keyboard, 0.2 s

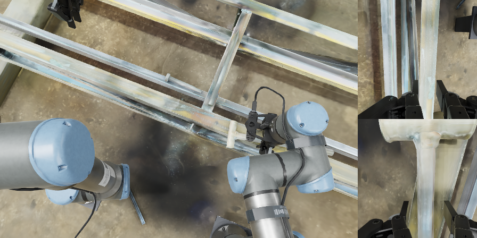R 278 812 127, -2 100 0, 17 0 98, 46. L -311 629 454, -12 96 -26, -33 -29 -90, 25. Camera 1215, 0 97 24, 100 0 0

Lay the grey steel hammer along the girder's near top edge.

R> x41 L> x1
